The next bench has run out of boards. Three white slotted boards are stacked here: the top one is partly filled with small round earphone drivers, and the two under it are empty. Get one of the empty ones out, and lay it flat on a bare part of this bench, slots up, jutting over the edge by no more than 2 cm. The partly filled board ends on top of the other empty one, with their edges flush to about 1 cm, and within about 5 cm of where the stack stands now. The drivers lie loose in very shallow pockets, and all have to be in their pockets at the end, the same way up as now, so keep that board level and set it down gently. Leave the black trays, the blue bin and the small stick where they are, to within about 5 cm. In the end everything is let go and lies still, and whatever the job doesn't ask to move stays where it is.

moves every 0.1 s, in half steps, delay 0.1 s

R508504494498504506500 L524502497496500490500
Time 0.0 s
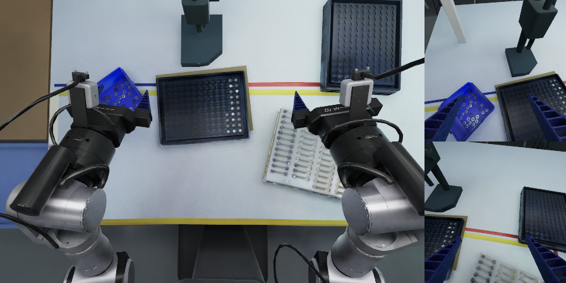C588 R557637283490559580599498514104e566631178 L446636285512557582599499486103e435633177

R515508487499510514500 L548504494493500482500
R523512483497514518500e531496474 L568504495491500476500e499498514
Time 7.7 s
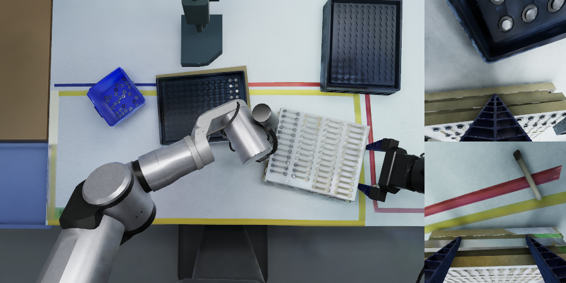C588 R604687236469595509472500404104e609606170 L541688255536593497527493596000e457606226

R471488515504498508500 L543474480499504488500
R471488515504498508500 L545474480499504488500
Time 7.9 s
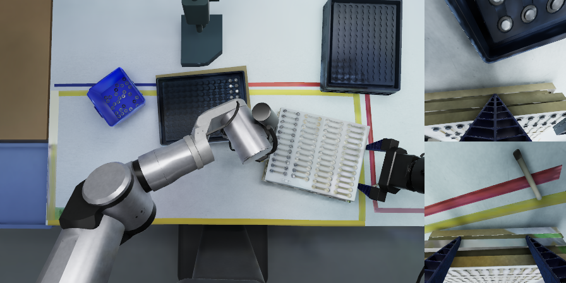C588 R604687236469595509472500404104e609606170 L541688255536593497527493596000e458606226

R471490515504498508500 L545474480497504488500
R471490515504498508500 L545474480497504488500
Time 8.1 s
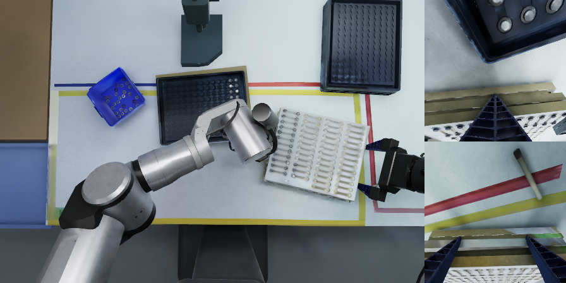C588 R604687236469595509472500404104e609606170 L540687255536593497527493596000e457606226

R473490515504498508500 L545474480497504488500
R477494513504498508500 L539480484497502488500
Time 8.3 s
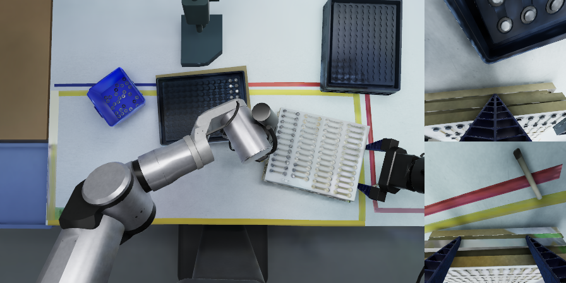C588 R604687236469595509472500404104e609606170 L540688255536593497527493596000e457606226

R481498511504498508500 L533486486497502488500
R486502509502500508500 L522494491498502490500
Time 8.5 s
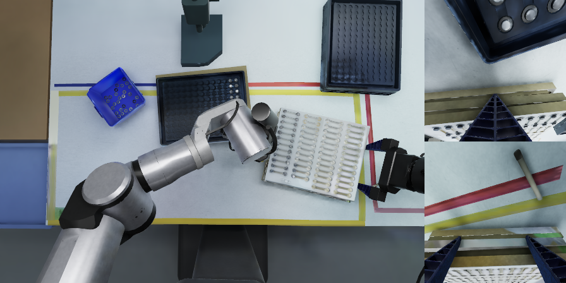C588 R604687236468594509473500404104e609606170 L541688254536593496527493596000e457606226

R494504504502500508500 L510500496498500490500
R498500502502500506500 L502498498498500492500
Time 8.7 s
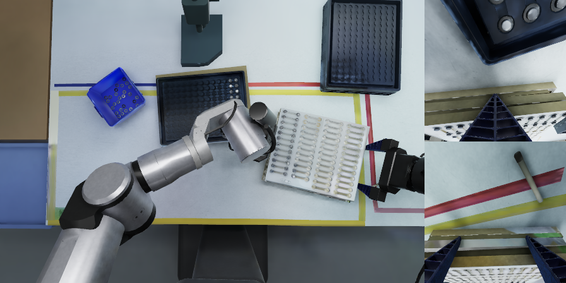C588 R605688236467594509472500404104e609607170 L541688254538592496528493596000e457607226

R504498500 L496498500e485492511
R502496502 L496496500e489486513
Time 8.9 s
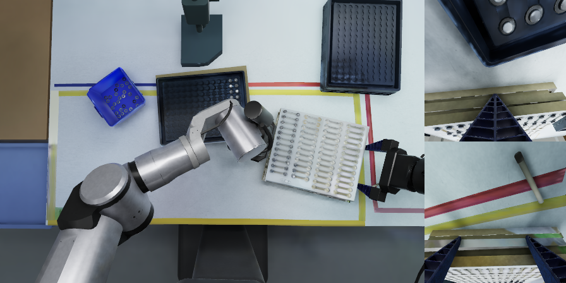C588 R605688236465593510472500404104e609607171 L541688254540591495527493596000e456607226

R500496502 L498494502
R496496502 L504496500
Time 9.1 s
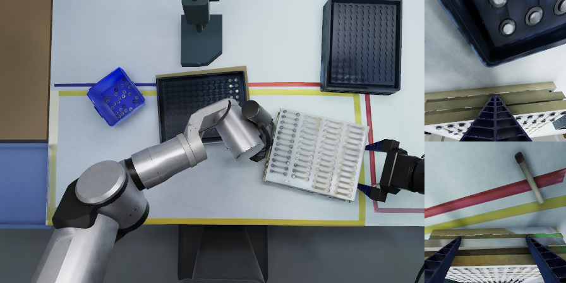C588 R605687236465593510472500404104e609606171 L541688254541591495528493596000e455606227

R494498504 L506496498
R486496507 L516494493
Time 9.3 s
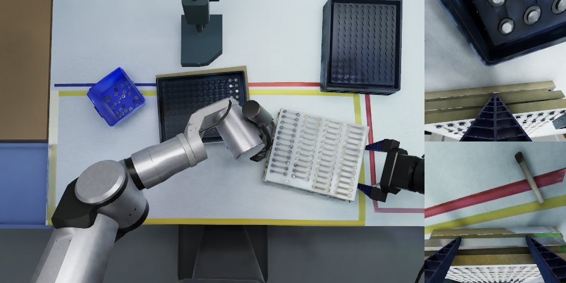C588 R605687236465593510472500404104e609606171 L541688254541591495528493596000e455605227

R478496509 L525490489
R478496507 L525490489
